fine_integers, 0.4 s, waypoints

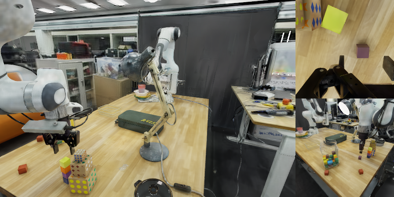R 438 65 84, -1 0 -100, -45 89 0, 65. Camera 155 -488 490, 83 46 -30, 49 -87 2
43807,6471,8422,7199,-30492,-25,6519

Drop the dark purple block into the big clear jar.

44043,7443,6951,7339,-30454,-29,6474
